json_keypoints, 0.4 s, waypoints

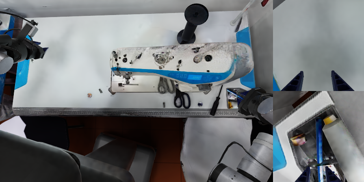R 416 -523 18, 34 -3 -94, -90 29 -34, 23. L 403 417 109, 54 4 -84, -28 -93 -22, 40. Camera 208 -150 843, 13 12 -98, 26 -96 -8
{"right": {"points": [375.1, -518.6, 130.8, 435.5, -528.7, 25.4, 397.3, -516.4, 11.0]}, "left": {"points": [338.9, 411.9, 209.8, 394.9, 388.8, 102.0, 411.7, 445.1, 115.5]}}

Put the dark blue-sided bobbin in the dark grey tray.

{"right": {"points": [372.4, -519.5, 155.8, 438.0, -531.2, 52.5, 389.7, -515.9, 34.1]}, "left": {"points": [339.0, 411.8, 209.7, 395.2, 389.0, 102.0, 411.8, 444.7, 115.4]}}
